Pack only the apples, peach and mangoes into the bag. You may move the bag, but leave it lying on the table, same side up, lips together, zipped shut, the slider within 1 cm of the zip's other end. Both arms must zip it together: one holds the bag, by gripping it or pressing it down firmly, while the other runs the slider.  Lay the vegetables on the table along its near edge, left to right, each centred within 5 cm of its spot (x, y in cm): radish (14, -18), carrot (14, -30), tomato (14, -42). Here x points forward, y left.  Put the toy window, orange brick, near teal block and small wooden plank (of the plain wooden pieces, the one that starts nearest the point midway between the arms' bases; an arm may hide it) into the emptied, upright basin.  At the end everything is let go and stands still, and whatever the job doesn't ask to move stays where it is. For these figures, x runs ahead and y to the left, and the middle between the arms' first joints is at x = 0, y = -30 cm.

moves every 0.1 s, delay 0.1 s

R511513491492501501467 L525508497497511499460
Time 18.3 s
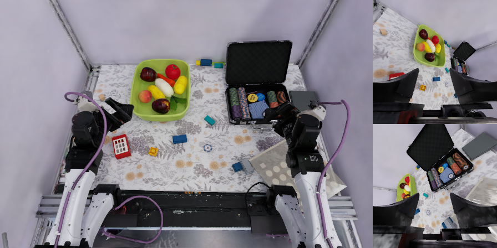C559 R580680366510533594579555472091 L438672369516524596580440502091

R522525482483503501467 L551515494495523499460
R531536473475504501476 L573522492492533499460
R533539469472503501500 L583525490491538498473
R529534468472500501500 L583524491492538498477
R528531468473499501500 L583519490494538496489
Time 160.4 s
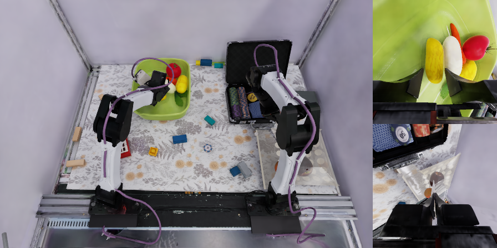C559 R591703373557582495582443496002 L460729431479568570568458560063

L500498497
L499498497
L498498497
L499498497
L498498497
L498498497
L498498498
L498498498
L498498498
L498498498
L498498498
L498499498
L499498499
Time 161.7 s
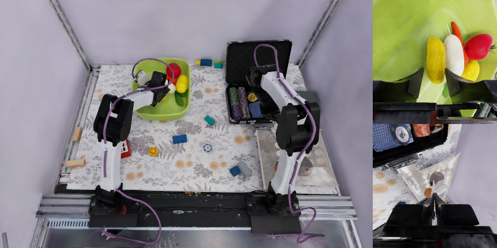C559 R591703373557582495582443496002 L460730430479568570569460560063

L499498500
L499498500
L499498501
L500498501
L500498502
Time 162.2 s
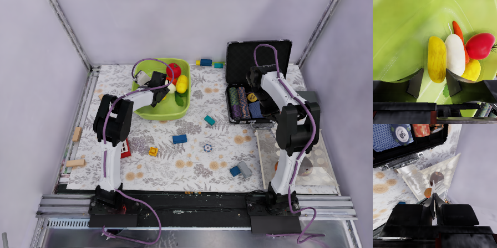C559 R591703373557582495582443496002 L459730430478569569569461561063

L500498502
L500498502501500499495
L500498502501500499495
L501498502501500499495
L502497502501500499495
L502497502501500499495
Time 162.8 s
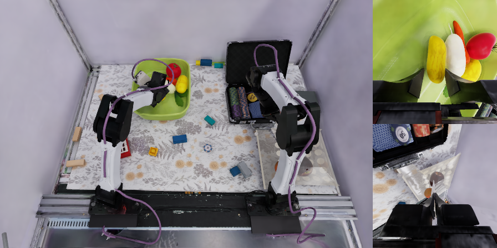C559 R591703373557582495582443496002 L459730429478569569569461561058

L502497503501500499495
L501497503501500499495
L502497502501500499495
L502497502501500499495
L502497502501500499495
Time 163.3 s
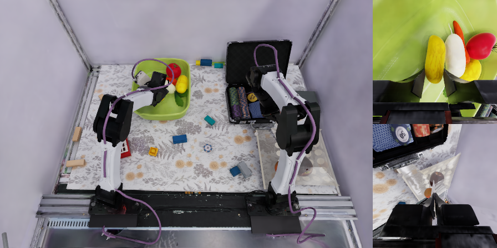C559 R591703373557582495582443496002 L459730429478569569569461561050

L501497502501500499495
L501497502501500499495
L502498502501500499508
L502498502
L502498502
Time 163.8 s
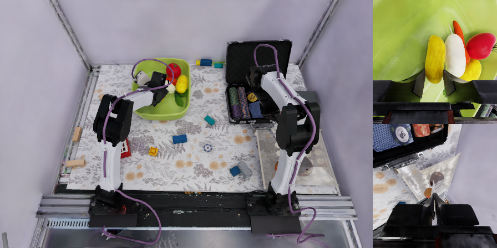C559 R591703373557582495582443496002 L459730429478569569569461561048

L501498502
L500491498
L499484495
L502467484
L503453473
L514445461
L527444452
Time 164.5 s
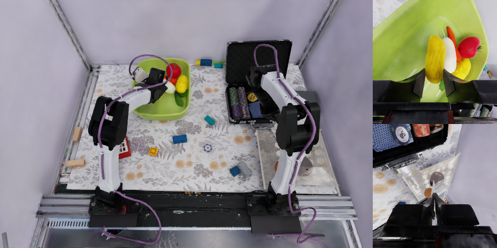C559 R591703373557582495582443496002 L460719427479567572568457560048

L539453447496504504500
L543459446494507506500
L543470450495516509500
L540478453496525511500
L537490458497532513500
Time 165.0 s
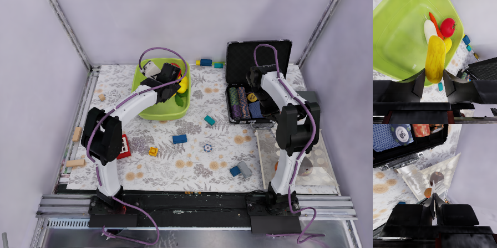C559 R591703373557582495582443496002 L478698411489566574575457550048

L537499462498539515500
L537511463498543516500
L540517463498545516500
L543516464501547514500
L545512464503548512500
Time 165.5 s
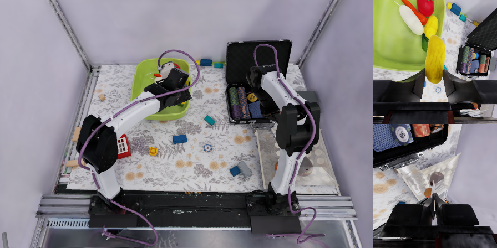C559 R591703373557582495582443496002 L492695399512567573594469514048

L544509463506548511500
L544507464508548510500
L544508463510548508500
L543510462511548508500
L542511461513548507500
